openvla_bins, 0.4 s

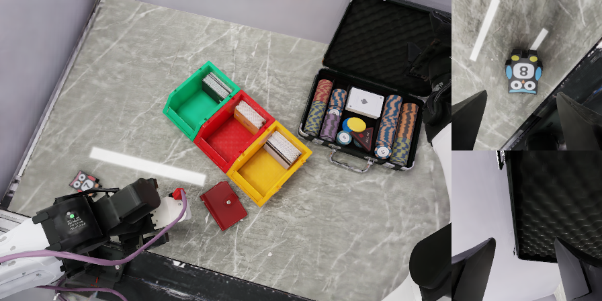R 431 -250 628, 29 -80 52, -6 53 85, 75. L -186 158 671, 30 18 94, 27 93 -26, 85. Camera 766, 0 -27 -96

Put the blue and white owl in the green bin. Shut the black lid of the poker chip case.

129 127 128 129 128 128 225 128 128 129 128 128 129 255
